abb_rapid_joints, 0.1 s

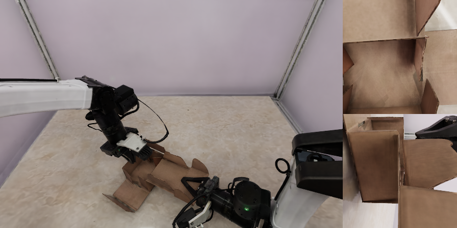R joints 68 117 21 87 15 -90, 196 -37 83, 60 79 -15, 6 14 99, 1. L joints -37 110 85 -61 21 86, 263 130 97, -18 -32 -93, -84 55 -3, 0. Camera -86 4 580, 76 0 -65, 0 -100 0
T_ROB_R: MoveAbsJ [67.6,116.7,21.1,86.9,14.8,-90.0], vmax, fine, tool0;
T_ROB_R: g_MoveTo 1.0;
T_ROB_L: MoveAbsJ [-36.8,110.5,84.8,-61.2,20.8,86.1], vmax, fine, tool0;
T_ROB_L: g_MoveTo 0.0;

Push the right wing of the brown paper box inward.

T_ROB_R: g_MoveTo 0.0;
T_ROB_L: MoveAbsJ [-45.9,102.6,66.6,-29.3,0.3,76.4], vmax, fine, tool0;
